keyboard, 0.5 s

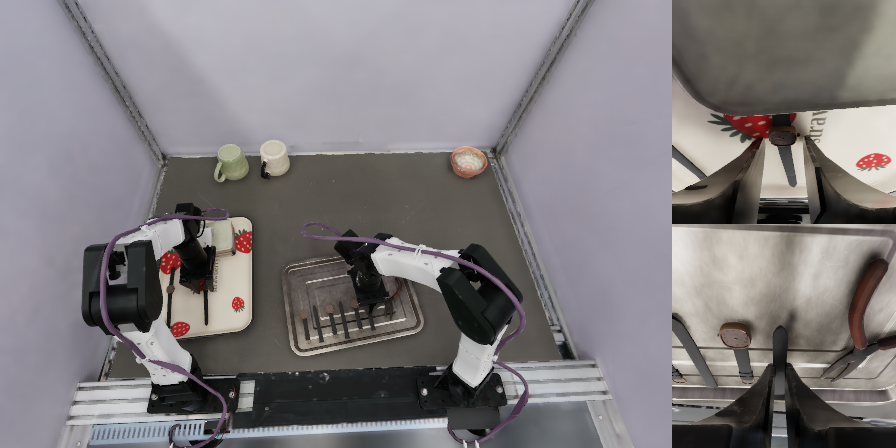R 97 895 307, 0 100 0, 98 0 21, 9. L -339 901 364, 1 100 -3, 99 0 12, 31. Camera 918, 1 85 53, 100 -1 0

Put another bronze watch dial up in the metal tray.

R> x9
